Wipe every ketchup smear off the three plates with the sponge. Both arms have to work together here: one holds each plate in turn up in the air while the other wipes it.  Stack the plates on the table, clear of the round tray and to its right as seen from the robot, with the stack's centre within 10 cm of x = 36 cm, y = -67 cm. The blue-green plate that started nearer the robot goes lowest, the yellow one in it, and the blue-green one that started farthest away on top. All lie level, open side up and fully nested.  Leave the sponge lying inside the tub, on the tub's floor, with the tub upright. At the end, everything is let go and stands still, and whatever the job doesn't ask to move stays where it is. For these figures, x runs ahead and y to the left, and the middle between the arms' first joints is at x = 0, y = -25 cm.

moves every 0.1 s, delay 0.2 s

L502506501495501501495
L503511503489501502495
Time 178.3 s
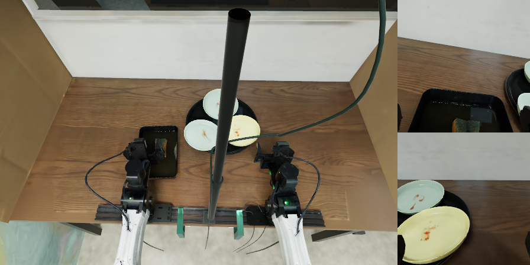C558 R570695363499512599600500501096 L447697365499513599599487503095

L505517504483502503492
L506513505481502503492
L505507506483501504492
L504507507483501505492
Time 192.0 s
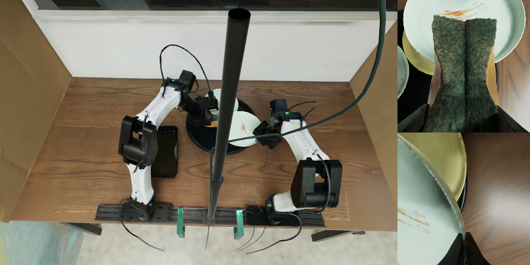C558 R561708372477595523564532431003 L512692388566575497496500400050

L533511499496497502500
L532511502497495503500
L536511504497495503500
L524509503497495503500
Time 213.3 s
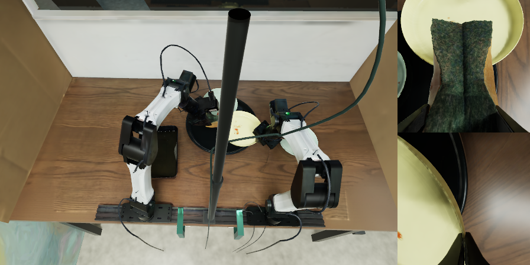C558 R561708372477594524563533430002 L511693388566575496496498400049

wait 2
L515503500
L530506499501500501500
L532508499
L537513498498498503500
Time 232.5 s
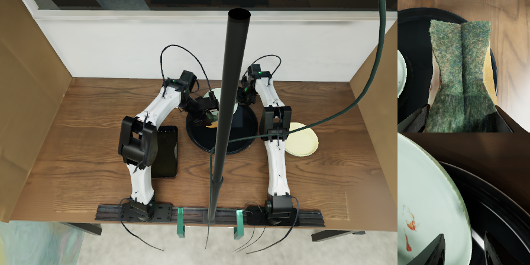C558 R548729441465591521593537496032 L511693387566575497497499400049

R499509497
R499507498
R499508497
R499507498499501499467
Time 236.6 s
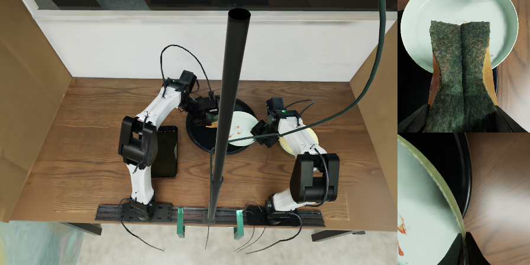C558 R560710373477595521565531431003 L511693387566575497497499400049

R503491498
R503492498
R503492499
R503492499
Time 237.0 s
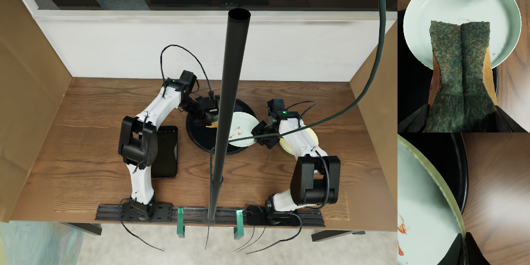C558 R560710372477595521565531430003 L511693387566575497497499400049

R502493500
R500495500
R500497500
R500498501
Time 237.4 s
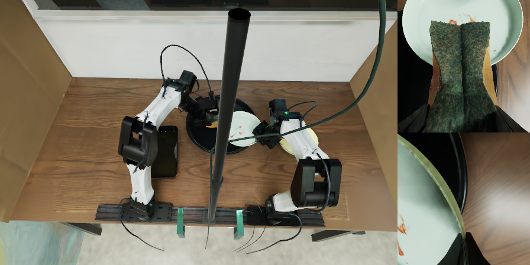C558 R561708372478595523564532430003 L511693387566575497497499400049

R500498501
R499498501
R499498501
R499498501
R499498502
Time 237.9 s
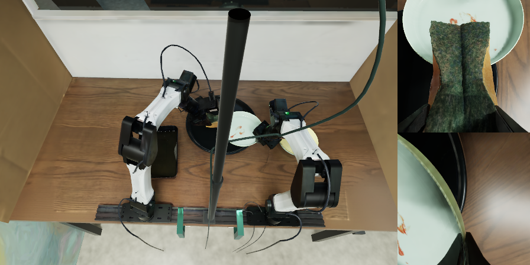C558 R562708372478595523564532430003 L511693387566575497497499400049

R499498501
R499498502
R499498502
R499498502 L515504500
R499498502 L529508499500500499500
R499498501 L531509498
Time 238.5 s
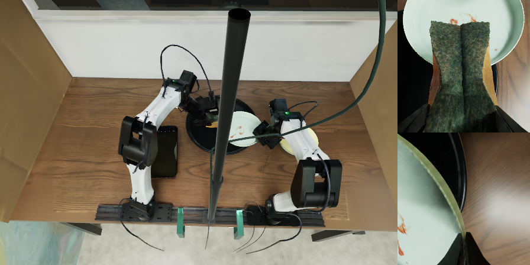C558 R562708372478595523564532430003 L511692388566575498497499400049

R499498502 L536515494496500500500
R500499501 L538521496495499500500
R500499501 L541525497495498501500
L540532496494498502500
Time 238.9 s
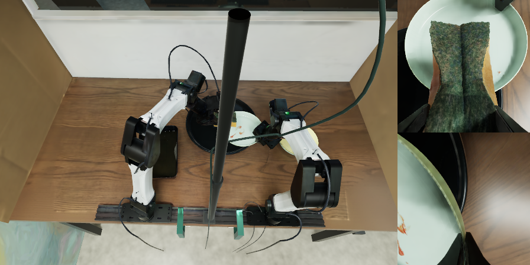C558 R561708372477595523564532431003 L523692387569573500495504400049

L536537497494497502500
L526535498495497502500
L516539496494497503500
L509541497495498503500
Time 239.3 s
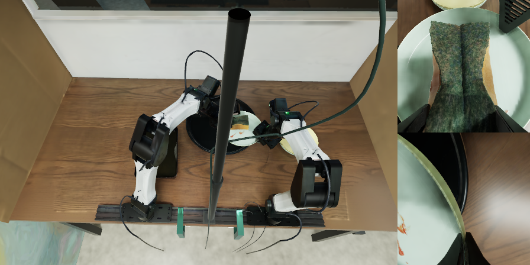C558 R561708372477595523564532431003 L535698387570571499495503400049

L506542497495499504500
L504542495495499504500
L505532506496500503500
L506523516497500503500
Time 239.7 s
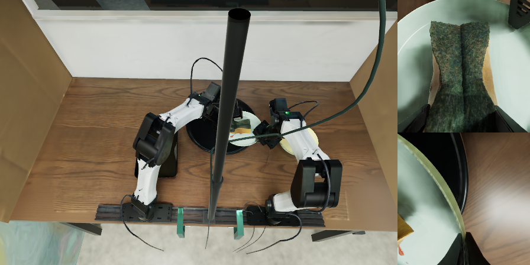C558 R561708372477595523564532431003 L537706387570572499497502400049

L507516523498500502500
L506513524
L501514509
L498513494
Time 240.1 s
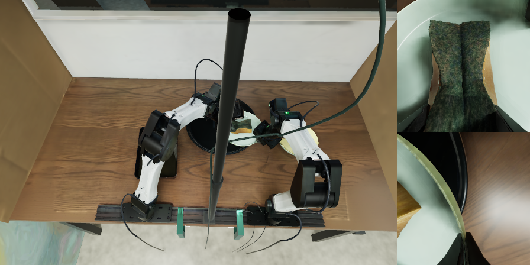C558 R562708372478595523564532431003 L539708392569572498497500400049

L497513477
L494512464498500503500
R499499502 L494511465498500504500
R499499502 L498511470498500504500
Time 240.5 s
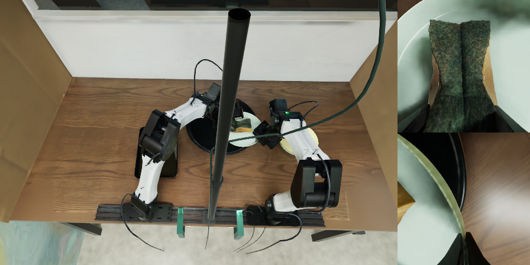C558 R562708372478595522565531431003 L537709387570571498497501400049

R499499502 L500512489498500503500
R499499502 L499512503498499503500
R499499502 L499513516498499503500
L501512526498500503500
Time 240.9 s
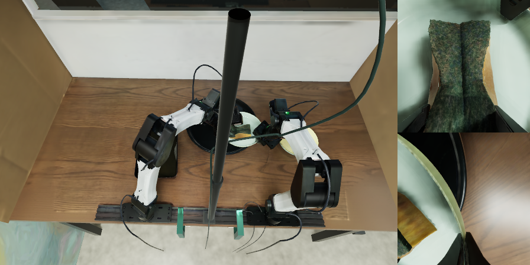C558 R561708372478595522565532431003 L537708383570571498496501400049

L500513528
L499513525
L499513507
L499513495
